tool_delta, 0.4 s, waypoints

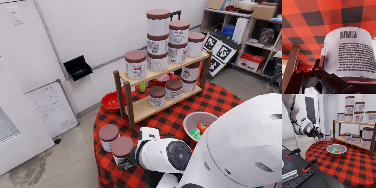R -88 628 383, -48 74 47, -67 3 -74, 87. Camera 720, -3 63 78, 100 5 0

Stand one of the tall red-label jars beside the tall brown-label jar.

R500503528498494502460
